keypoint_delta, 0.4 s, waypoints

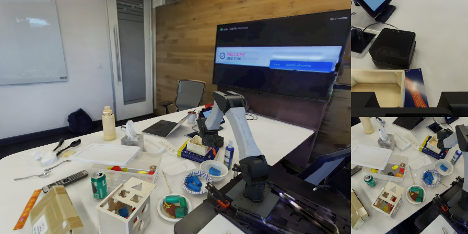R 246 558 1021, 44 56 70, 85 -1 -53, 30. Camera 649, 1 33 94, 100 -3 0

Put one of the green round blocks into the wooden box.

R496416480480485514478489528
